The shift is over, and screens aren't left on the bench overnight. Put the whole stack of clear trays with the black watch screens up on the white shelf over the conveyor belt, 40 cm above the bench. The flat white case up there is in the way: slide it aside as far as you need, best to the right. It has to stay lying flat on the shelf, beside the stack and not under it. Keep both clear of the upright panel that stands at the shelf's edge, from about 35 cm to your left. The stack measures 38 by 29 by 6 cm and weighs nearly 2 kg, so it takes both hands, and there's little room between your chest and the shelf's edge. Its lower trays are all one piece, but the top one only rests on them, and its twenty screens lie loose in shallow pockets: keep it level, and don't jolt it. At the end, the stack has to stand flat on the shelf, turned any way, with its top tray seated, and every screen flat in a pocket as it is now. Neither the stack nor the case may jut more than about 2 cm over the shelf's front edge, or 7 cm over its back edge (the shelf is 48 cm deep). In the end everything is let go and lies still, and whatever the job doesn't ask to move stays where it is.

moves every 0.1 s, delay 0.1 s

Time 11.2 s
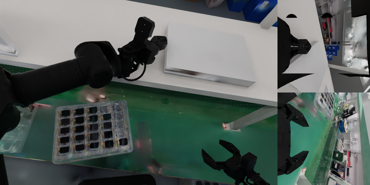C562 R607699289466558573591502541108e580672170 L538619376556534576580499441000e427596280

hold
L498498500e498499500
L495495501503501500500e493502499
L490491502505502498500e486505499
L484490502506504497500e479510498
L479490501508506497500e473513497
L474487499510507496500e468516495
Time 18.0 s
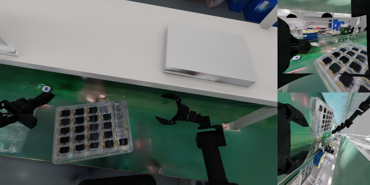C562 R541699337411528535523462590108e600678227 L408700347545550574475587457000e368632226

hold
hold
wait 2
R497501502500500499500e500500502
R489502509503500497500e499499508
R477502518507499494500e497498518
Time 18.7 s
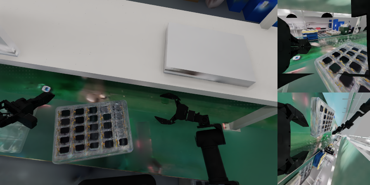C562 R540699338411529534521460589108e600678230 L408700347545550574475587457000e368632226

R466501525511497491500e495496528
R458500530514495488500e494494536
R453498531517494486500e493490541
R450495531520492485500e493486543
R450494527522490484500e492482545
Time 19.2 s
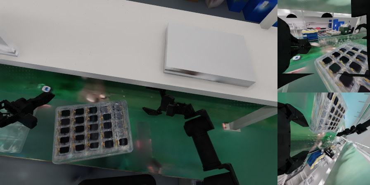C562 R521701351415538537506437578108e598674244 L408700347545550574475587457000e368632226

R453494524524489484500e493478543
R459495519524488484500e494475540
R467498515523488483500e495473537
R475499512521488484500e496473532
R483501508518488486500e496475527
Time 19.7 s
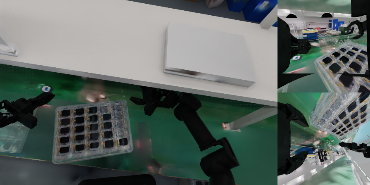C562 R500699360419545538473414544108e594664263 L408700347545550574475587457000e368632226

R491502507515490488500e497478521
R497502505511493491500e499483515
R499501503506496494500e499489509
R500501501502498497500e499495504
hold
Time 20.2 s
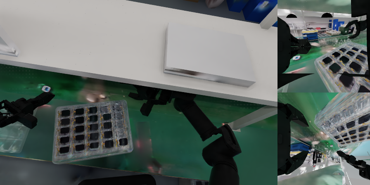C562 R497700362422550537455413522108e593656272 L408700347545550574475587457000e368633226

hold
hold
hold
R497505501 L501505502500500500540
R495511501 L503511503500500500540
R493514501 L503514504500499500540
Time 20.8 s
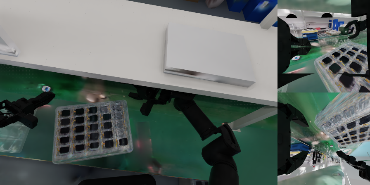C562 R496702363422550537454414521108e592656272 L409701347545550574475587457015e368633227

R493514501 L502515504500499500540
R494514501 L502515504500500500540
R494513501 L501516503500500500540
R494513501 L501515503499500500540
R493513501 L502515503499500500534
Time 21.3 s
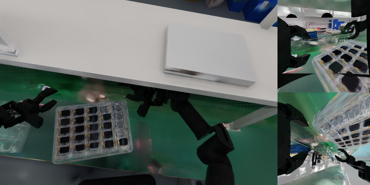C562 R493708363422550537454414521108e588657274 L410708350545549575475587457079e370636231

R494513502 L502515504500500500522
R494513502 L502516503500499501511
R493513500 L503515503
R492513498 L506513502
R491511496 L509512501
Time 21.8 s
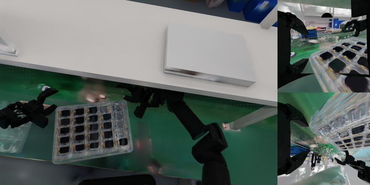C562 R490715364422550537454414521108e584659275 L413714352544550575475587457108e371639234

R491511495 L508511500
R492507493 L509507498
R493503493 L508504496
R497501493 L506502496
R499500494 L506501495
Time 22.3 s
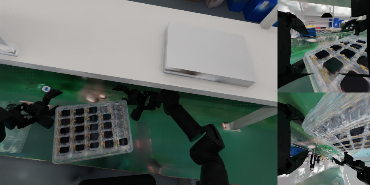C562 R486718361422550537454414521108e583661274 L416718352543550575475587457108e372641235

R503500491 L511502492499502499500
R505501487 L515502490499503499500
R508501485 L518502490499503499500
R509502485 L520502489499503499500
R509503485 L522503488499504498500
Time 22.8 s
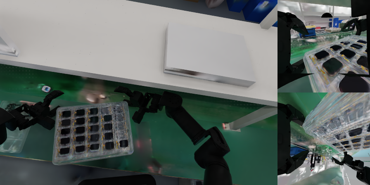C562 R489717358422550538455413521107e588662270 L418717351543550575474587458107e372640234

R509503486 L522503488499504498500
R509503485 L523504487498504499500
R509503485 L524504487498505499500
R509503485 L524503486499505498500
R509502486 L524503486499505498500
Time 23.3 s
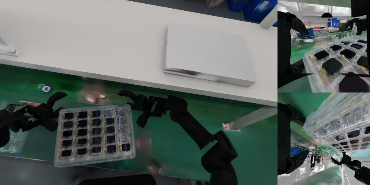C562 R495717353422550538455413521107e594662266 L423717348545550574472587459108e371640233

R509502486 L524503486498504498500
R509502486 L524503486498504498500
R509501485 L524503486499504498500
R509501485 L524504486499505498500
R509501485 L523504485498505498500
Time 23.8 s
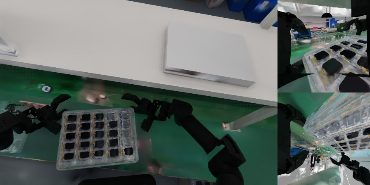C562 R500718348422550538454414521107e600661261 L429717346547549573471587460108e371640232

R509502485 L523503485498504498500
R509502485 L523503485498504498500
R508502485 L523503485498504498500
R508501486 L523504485498505498500
R508501485 L523504484499505498500
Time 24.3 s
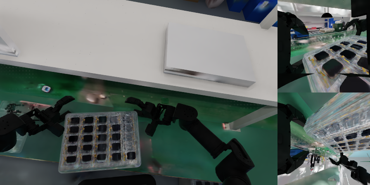C562 R505718342422550538454414521107e606659257 L434717343549550572470587460108e371640232

R508501485 L523504484499504499500
R508501485 L523504484498504499500
R508501485 L523504483498505498500
R508501485 L523503484498505498500
R508501485 L523503484498504498500
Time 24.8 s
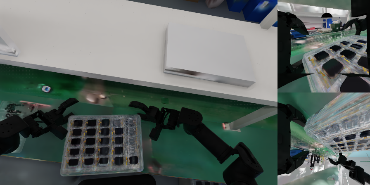C562 R510718337422550538454414521107e611657252 L439717340551549570469587462108e371640231

R508502485 L523503484498504498500
R507501485 L523503483498504498500
R507501484 L522503483498505498500
R507501484 L522503483498505498500
R507501484499500501500 L522503483498504498500
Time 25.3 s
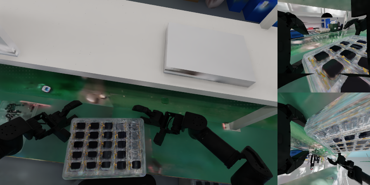C562 R515718332422550538454414521107e616654248 L444717337553550569468587462108e371641231

R507501484 L522503483498504498500
R507501484 L522503482498505498500
R507501484 L522503483498505499500
R507501484 L522503483498504499500
R507501484 L522503483499504498500
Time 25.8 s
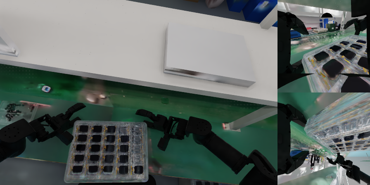C562 R520718326422550538455413522107e620650244 L449717333555550567466587463108e371641231

R507501484 L522503482499504498500
R507501484 L522503482498504498500
R507501484 L522503481498505498500
R506501484 L522502482498505498500
R506501483 L522503482498504498500
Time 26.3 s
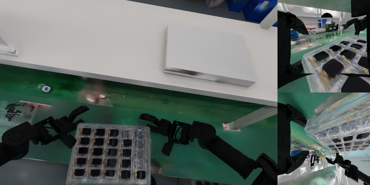C562 R524718320422550538455413522107e624645240 L454717330557550565465587464108e371641231

R507501483 L521502482498504498500
R507502483500500500500 L521502481498504498500
R506502483 L521502482498504499500
R506502482 L521502482498505499500
R506502482 L521502482498505498500
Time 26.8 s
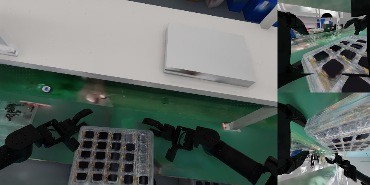C562 R528717314422549539455413521107e627640237 L459718326559550564464587465108e371642230

R506502483 L520501482498504498500
R507502483 L519501482498504498500
R508502483 L518501482499504498500
R510502487 L509501483499503498500
R512502490 L502502483498503498500
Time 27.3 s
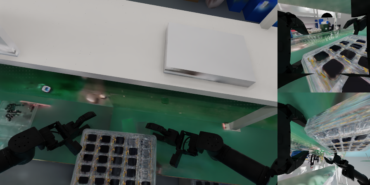C562 R533717308422549539455413521107e629634234 L464717322561549562464587466108e371642230

R508502494 L500503486498502499500
R508502495 L498503488
R509500496 L496503487
R510501496 L496503488
R510497497 L496499488
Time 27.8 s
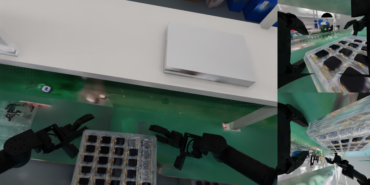C562 R537717306422549538455413521107e630630234 L462717319562549561464587467107e370640227

R511493495 L495495487
R510490494 L494492487
R509490494 L496490489
R509490494 L496489490
R509490494 L496488491
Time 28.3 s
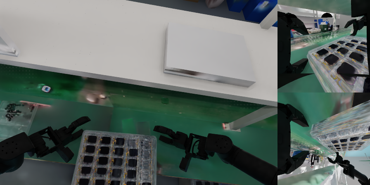C562 R542713304422550538455413521107e631624232 L458714314562550560464587466107e368636223

R505494495 L498491495
R501498497 L500495499
L501497500
L501498500
L501498500
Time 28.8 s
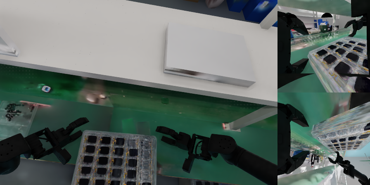C562 R544712303422550538455413521107e631620232 L457712312563550560464587466107e367634221

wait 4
R499500495500499500500 L500500495500504500500
R498501489500498500500 L499500490500508500500
R498502485500497499500 L498502488500510500500
R498502485499497499500 L496502490500510501500
R498501485500497500500 L494502492500509501500
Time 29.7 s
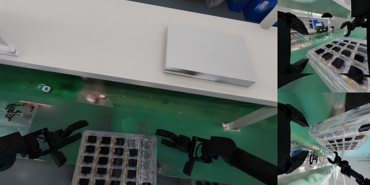C562 R543712299421550536454413520107e632619231 L458711307570549551461587470107e367634221

R498501484500496500500 L494501493501509501500
R498502484500497500500 L494503492501509501500
R498501485500497500500 L494502493500509501500
R498502485499497500500 L494502493500508501500
R498501485500497500500 L494502494501508501500
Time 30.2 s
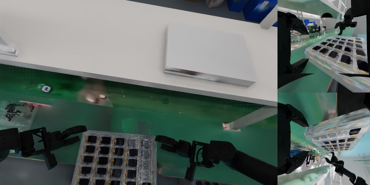C562 R542712291419550532453413518107e632616231 L457712301578550538456587477107e367634222

R497501484500497500500 L495503492501507501500
R498502484 L495502492501506501500
R498501485500498500500 L495503491500505500500
R498502485 L495503491500504500500
R498502486 L495503490500503501500
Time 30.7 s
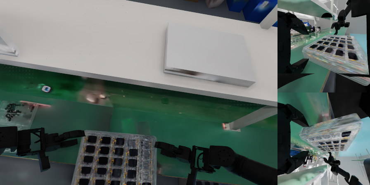C562 R541712284418550528453413516107e632614230 L456712295583549528454587483107e367634223

R498502485500499500500 L495503489500502501500
R499502484 L495503487
R499502485 L496504485
R498502484 L496505485
R498502484 L497505485
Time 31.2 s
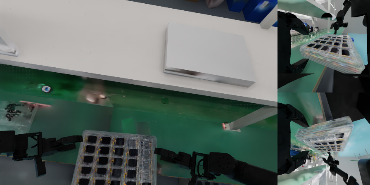C562 R540713277418549528453413515107e632611229 L455712289583549526453587485107e367632220

R498502484 L496505485
R498502485 L496505485
R498502485 L496505485
R498502484 L497505485
R498502484 L496505485500500500500
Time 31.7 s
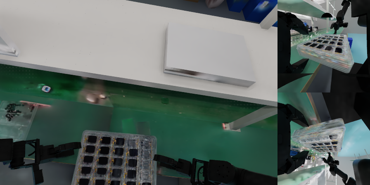C562 R539714269418549528453413515107e632610229 L454713282583549526453587485107e366629215

R498502484 L496505485
R499502485 L496505485
R499502485 L497504484
R498502485 L496505484
R498501484 L496505485
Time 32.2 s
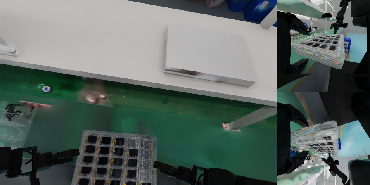C562 R539715262418550528453413515107e632609228 L453714274584548526454588485107e365626211

R498501484500499501500 L496505485
R498502484 L497504485
R498503485 L497504485
R497502485 L496504485
R498502485500500502500 L496505485500500499500
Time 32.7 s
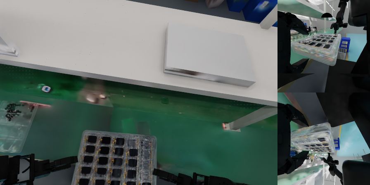C562 R538716255417549527453413514107e632609228 L453715267584548526454588485107e365624207

R498503485500500503500 L496506485501500497500
R501507488502500507500 L494510487502500494500
R503509491504500510500 L492512489502499491500
R504510494502500506500 L493511494501499494500
R504510497502500507500 L493513495501499493500
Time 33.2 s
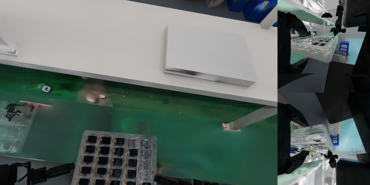C562 R538717249412539529463408511107e632616227 L451716261589538527464593489107e365624206

R504509498504500511500 L494512497503500490500
R504511497503500509500 L493514495502500492500
R500510498503500509500 L496513496502499492500
R498509499504500511500 L499512496503499490500
R497510498503500511500 L500513495502500490500
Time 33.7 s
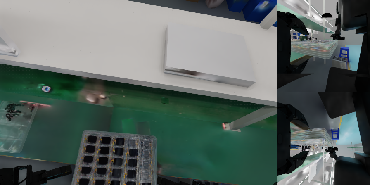C562 R539720249407520531480402506107e631628226 L451719260594519529482598495107e366630211

R496507498502500507500 L501511495501500494500
R494504499501500504500 L502508496501500497500
R494502500501499503500 L503505497
R494502500501499503500 L503505497501500498500
R495502502 L503504497
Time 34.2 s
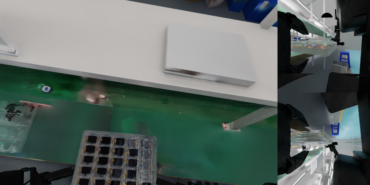C562 R537722248405509531491400503107e630638225 L453721259595508530492600498107e367637215

R495501502502500502500 L503505497500500499500
R496501502 L502504498
R496501502501500502500 L503504498500500499500
R496501501 L502504498500500498500
R496501501501500502500 L502504498
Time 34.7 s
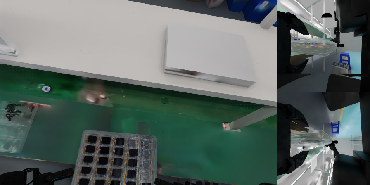C562 R535722248405506531495400502107e629641225 L455721259596504529496600498107e368639216

R496501502 L502504498501499499500
R496501502501500502500 L503504498
R496501502502500502500 L503504497500500499500
R495501502 L502503498500500499500
R495501502501500502500 L502504498500500499500
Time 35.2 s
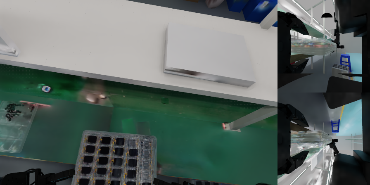C562 R533723248405502531498400501107e628644225 L457722258596501530499600500107e368641217

R497500502 L501504498
R498500502 L500504499
L499503500
L499503499
L499503499
L498503499
L499503499
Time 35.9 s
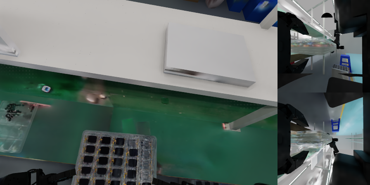C562 R531723249405500531500400500107e627645224 L458722258596500530500600500107e369642218

L499502500
hold
hold
hold
R500500500500500500460 L500500500500500499460
R500500500500500500460 L500500500500500499460
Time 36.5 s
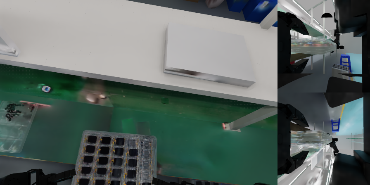C562 R531723249405500531500400500106e627645225 L457722258595500530500600500106e369642217

R500500500500500500460 L500500499500500500460
R500500500500500500460 L500500499500500500460
R500500500500500500460 L500499500500500500460
R500500500500500500460 L500500500500500500460
R500499500501500500460 L501499500501500500460
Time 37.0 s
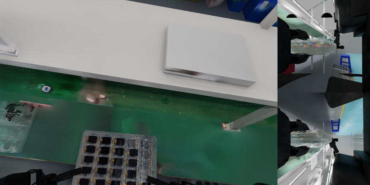C562 R532723249405501531499400500057e627645225 L457723258595500530500600500057e369642218

R500499500500500500460 L501499500500500500460
R500499500500500501460 L500499500500500500460
R500496500 L500497500
R500494500 L500494500
R500491501 L500491501
